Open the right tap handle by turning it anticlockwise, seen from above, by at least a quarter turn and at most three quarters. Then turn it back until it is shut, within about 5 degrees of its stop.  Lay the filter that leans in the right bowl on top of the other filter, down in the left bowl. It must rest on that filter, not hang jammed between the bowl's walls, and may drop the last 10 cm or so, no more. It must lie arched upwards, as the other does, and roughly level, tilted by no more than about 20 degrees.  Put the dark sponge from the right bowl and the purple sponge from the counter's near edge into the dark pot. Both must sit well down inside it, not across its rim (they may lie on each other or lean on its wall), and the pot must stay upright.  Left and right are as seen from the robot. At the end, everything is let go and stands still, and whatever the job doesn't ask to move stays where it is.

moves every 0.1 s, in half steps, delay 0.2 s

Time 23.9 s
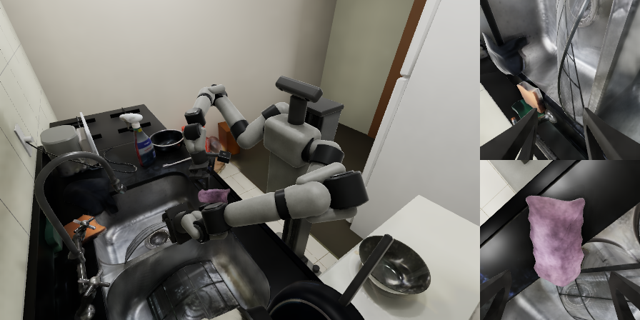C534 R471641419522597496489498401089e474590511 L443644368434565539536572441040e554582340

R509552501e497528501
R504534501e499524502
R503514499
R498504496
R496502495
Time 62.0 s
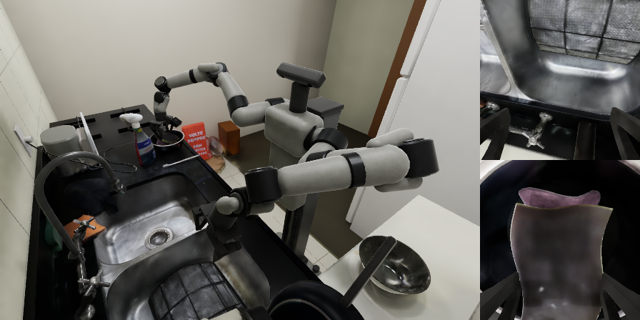C534 R405646516500600500456500410068e478567515 L478626339459591500553524418089e580562341

R501524503
R502526501
R502522501
R498512499501502503514
R498508499501500503511
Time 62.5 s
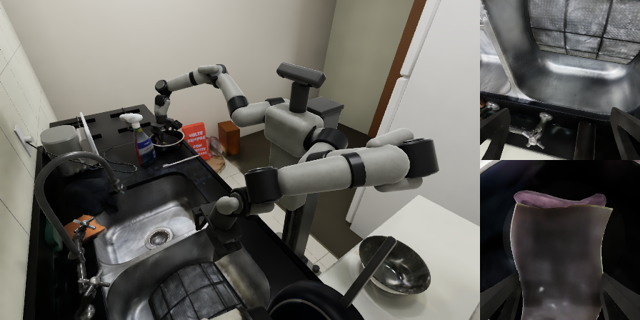C534 R405650516501600500456500410068e478569515 L478626339459591500553524418089e580562341

R502506501500500500507
hold
hold
hold
hold
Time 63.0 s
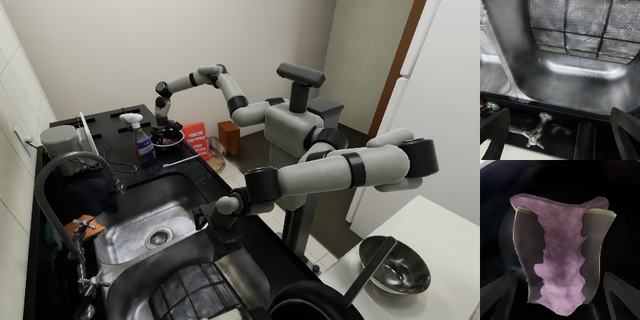C534 R405652516500600500456500410079e478569516 L478626339459591500553524418089e580562341

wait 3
R500460500
R500416500
R497392505
R495392508
R499442504
R501484506
R504504505
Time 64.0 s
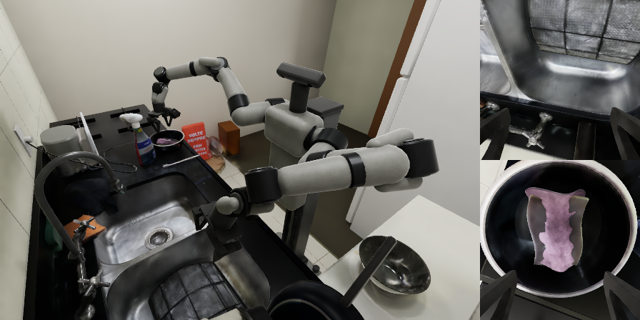C534 R405635515500600498456498410079e480561513 L478626339459591500553524418089e580562341

R503506502
R503506502
R503506502
R504506505
R502506504
R502504501
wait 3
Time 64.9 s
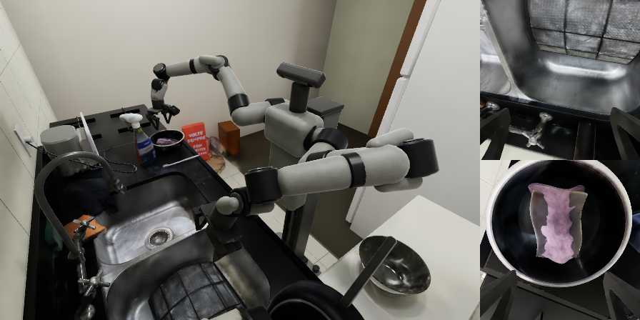C534 R404631515499600499456499410079e480560512 L478626339459591500553524418089e580562341

hold
hold
hold
hold
hold
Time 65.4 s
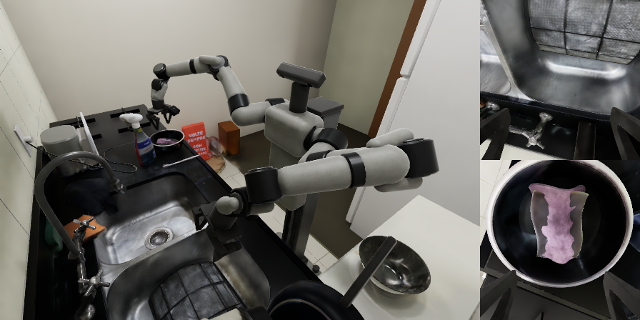C534 R404631516499600499456499410079e480560512 L478626339459591500553524418089e580562341

hold
hold
hold
hold
hold
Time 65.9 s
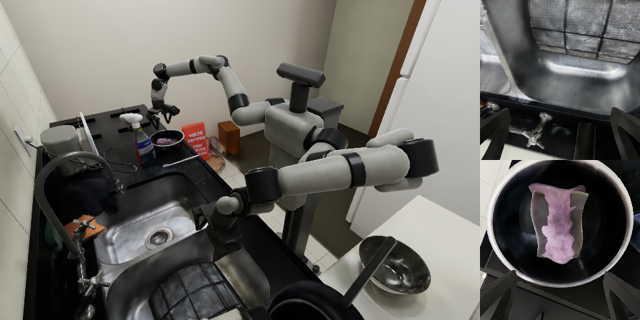C534 R404631516499600499456499410079e480560512 L478626339459591500553524418089e580562341

done
